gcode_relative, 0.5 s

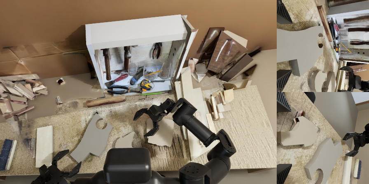R 339 -45 89, -41 70 -58, 86 50 0, 108. L 207 306 55, 72 -60 -35, -64 -77 0, 98. Camera -30 -35 1223, 48 -2 -88, -2 -100 1

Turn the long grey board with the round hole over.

T1 G91 G1 X0.0 Y0.0 Z0.0 A0.0 B0.0 C0.0 S107.5
T2 G91 G1 X-3.6 Y2.3 Z24.3 A0.0 B0.0 C0.0 S107.8
